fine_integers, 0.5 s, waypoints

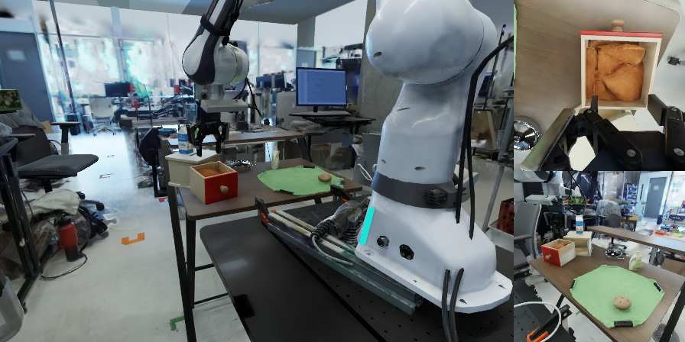R 545 238 143, 6 3 -100, -32 95 1, 66. Camera -311 396 350, 89 -34 -30, -35 -94 0
54527,23814,14344,-4959,30333,308,6629

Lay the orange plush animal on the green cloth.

53484,23348,12557,-4092,30357,71,6622
